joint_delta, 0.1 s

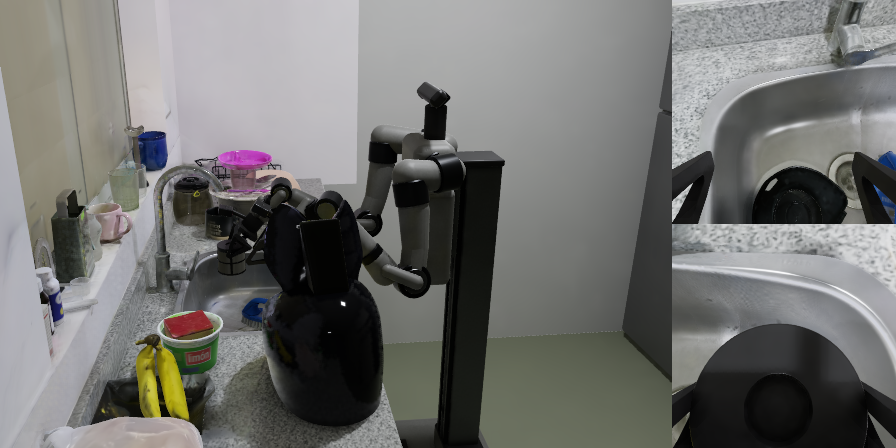R joints -2 -9 -5 -116 -15 80 -7, 614 -139 54, 65 4 -76, 5 -100 -1, 84. L joints 4 15 6 -149 30 84 10, 532 179 167, 81 -14 -57, -18 -98 0, 89. Torso joints 652. Base. Camera 483 1761 821, -10 -93 -34, -99 10 0

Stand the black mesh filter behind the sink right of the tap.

R422529525547517504452486 L500500500500500500500499 B500500500
